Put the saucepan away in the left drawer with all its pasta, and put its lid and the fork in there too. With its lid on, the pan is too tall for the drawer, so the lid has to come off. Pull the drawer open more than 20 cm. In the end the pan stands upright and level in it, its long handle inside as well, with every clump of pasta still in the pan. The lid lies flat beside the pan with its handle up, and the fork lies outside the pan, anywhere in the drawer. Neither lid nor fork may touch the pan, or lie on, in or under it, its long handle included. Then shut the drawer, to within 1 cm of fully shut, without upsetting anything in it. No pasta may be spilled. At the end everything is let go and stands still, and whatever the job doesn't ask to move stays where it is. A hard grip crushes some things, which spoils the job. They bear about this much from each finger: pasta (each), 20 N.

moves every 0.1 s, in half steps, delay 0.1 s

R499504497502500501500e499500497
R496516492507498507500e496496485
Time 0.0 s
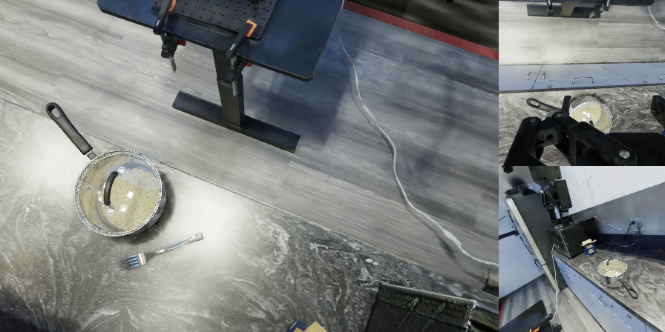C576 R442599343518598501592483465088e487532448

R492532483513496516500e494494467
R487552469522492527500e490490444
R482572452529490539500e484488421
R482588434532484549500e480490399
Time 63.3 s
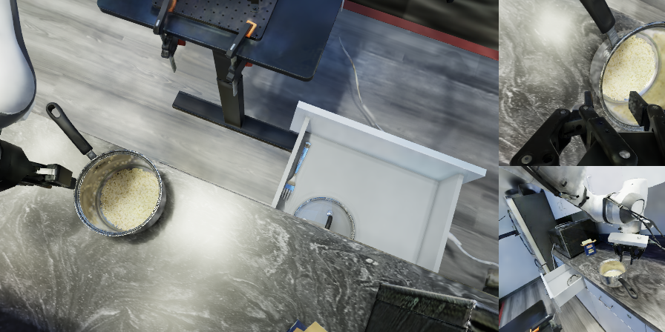C576 R413673285521598501598479495046e432563392

R505574493495500507500
R505566493497500508500
R503556495497500508500
R503550495497502508500
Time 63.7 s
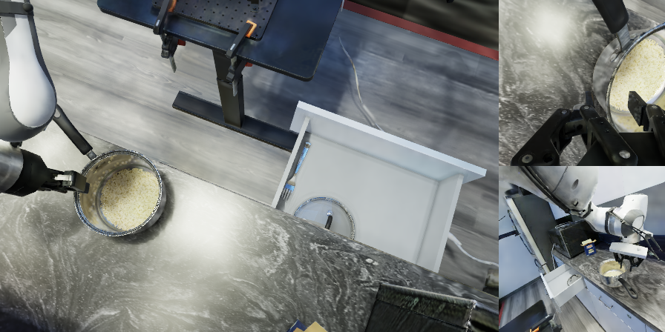C576 R415682285522598501598478496044e430567390

R502542494497502508500
R502538494495502507500
R502530494494504508500
R499524494496504509500
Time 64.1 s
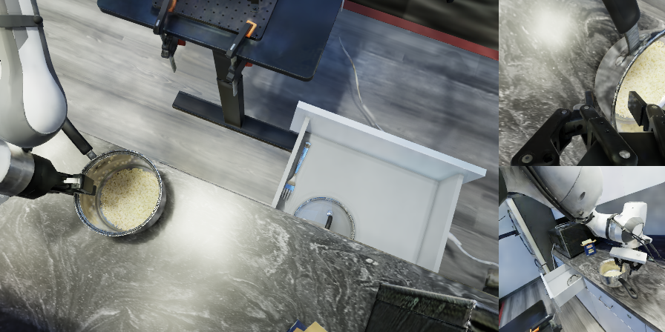C576 R416688285522598501597478496044e429569388

R498516496497504508460
R498512496497502508460
R498508496497502508460
R498508496497502508469
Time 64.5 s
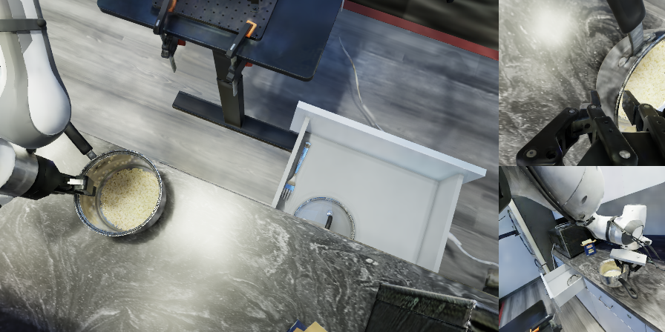C576 R416689285522598501598478496027e429570388

R498508496497502508479
R498508496497502508489
R499508497497502505493
R498508499497502505493
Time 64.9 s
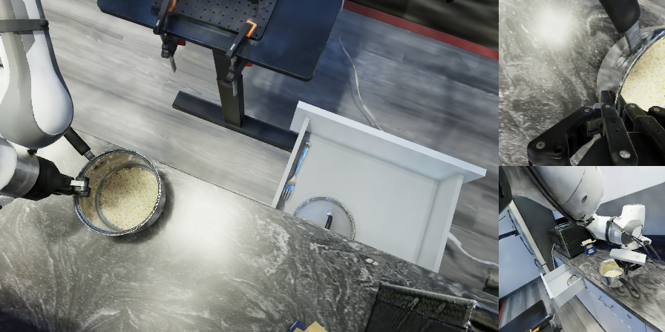C576 R415689284519598501598481496007e429570388

R500508500498502503493
R501508503
R501508503
R501508503
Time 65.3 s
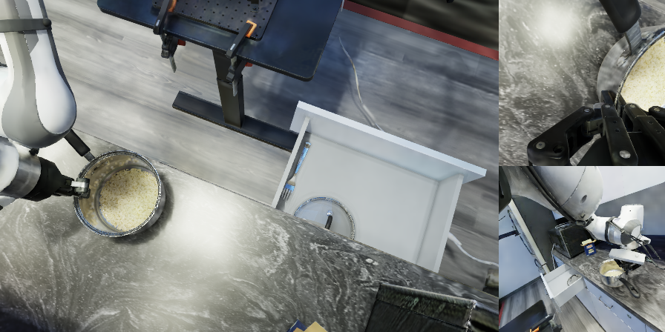C576 R415689284518598500598482496007e430570388

R501508503
R501490503
R501472503
R499450504
R499428504
R499410504
R500400507
R504412512
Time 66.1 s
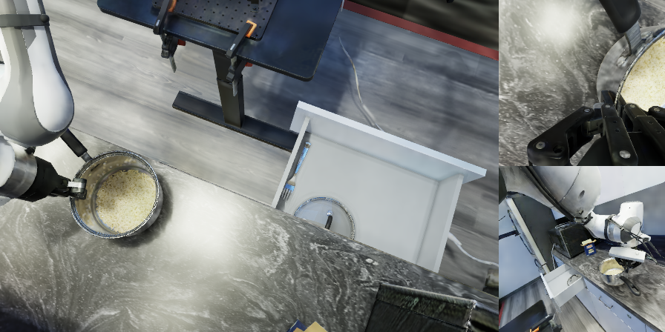C576 R414684283517599498598483496007e430568389

R509430516
R512446518503502495493
R515454517505502493493
R514456515503502492493
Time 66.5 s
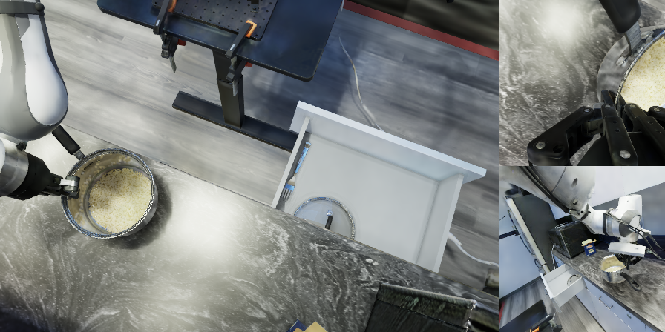C576 R414681283515599498599485496007e431566390

R513456513503502492493
R509458511
R506468509
R504484505
